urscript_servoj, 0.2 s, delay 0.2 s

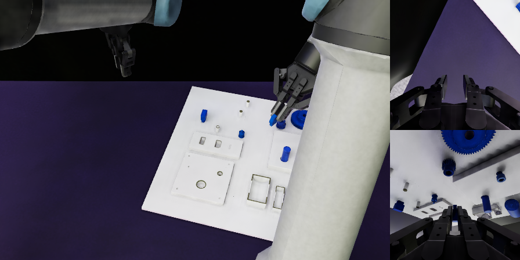R joints -199 -61 95 -85 -70 23, 510 -196 84, -44 52 -73, -76 -65 0, 8. L joints -201 -67 95 -118 -90 40, 621 159 128, 0 0 -100, -87 -49 0, 26. Camera -115 -3 713, 67 0 -74, -1 -100 0
servoj([-3.4769, -1.0710, 1.6564, -1.4831, -1.2199, 0.4085]) # right
rq_move(230) # right
servoj([-3.5075, -1.1667, 1.6607, -2.0657, -1.5673, 0.6969]) # left
rq_move(177) # left

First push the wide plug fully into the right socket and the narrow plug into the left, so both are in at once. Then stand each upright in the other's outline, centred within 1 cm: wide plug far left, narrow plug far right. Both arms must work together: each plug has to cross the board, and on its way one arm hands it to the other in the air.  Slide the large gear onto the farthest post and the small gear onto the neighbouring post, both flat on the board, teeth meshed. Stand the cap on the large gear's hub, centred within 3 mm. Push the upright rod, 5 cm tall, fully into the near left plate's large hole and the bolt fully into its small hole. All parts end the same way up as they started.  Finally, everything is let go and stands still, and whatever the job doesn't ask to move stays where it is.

servoj([-3.5041, -0.8717, 1.4006, -1.3335, -1.5913, -0.0091]) # right
rq_move(255) # right
rq_move(176) # left
